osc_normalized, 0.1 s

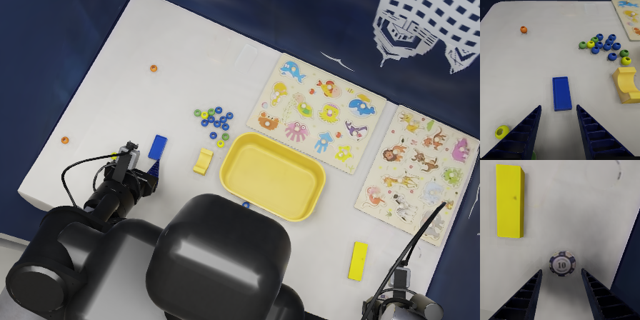R 172 -370 25, 25 7 -97, 26 -97 -1, 57. L 267 282 42, 82 1 -58, 1 -100 0, 52. Camera 36 -67 1397, 23 10 -97, 40 -92 0

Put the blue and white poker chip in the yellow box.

[0.003, -0.002, -0.016, 0.000, 0.000, 0.000, -0.09, 0.000, 0.000, 0.000, 0.000, 0.000, 0.000, 0.02]
